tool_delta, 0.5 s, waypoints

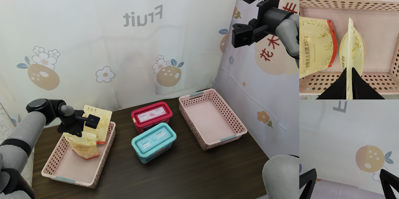R 245 243 547, -52 13 85, -26 -97 -1, 89. L -280 681 421, 11 99 -6, -16 -4 -99, 5. Camera 831, 0 75 67, 100 0 0

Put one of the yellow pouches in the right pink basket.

R500500500500500500501 L515502420501500501495
